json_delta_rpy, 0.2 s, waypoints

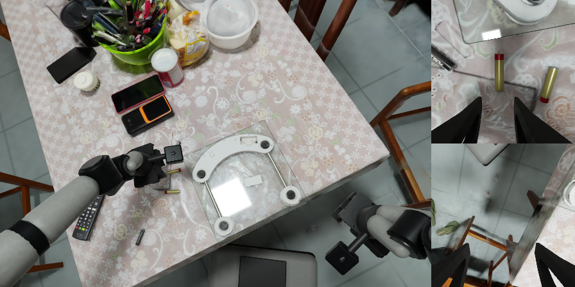R 288 -154 133, 0 0 -100, 64 77 0, 66. L 389 322 42, 7 -24 -97, -95 -32 1, 30. Camera 240 70 809, 29 14 -95, 11 -99 -11

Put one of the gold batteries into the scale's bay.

{"right": {"position": {"x": 0.3, "y": 0.6, "z": 0.4}, "rotation": {"roll": 0.0, "pitch": -0.1, "yaw": 0.1}, "grip": 0.74}, "left": {"position": {"x": 1.2, "y": -0.2, "z": -14.3}, "rotation": {"roll": -0.5, "pitch": -0.6, "yaw": 0.3}, "grip": 0.36}}
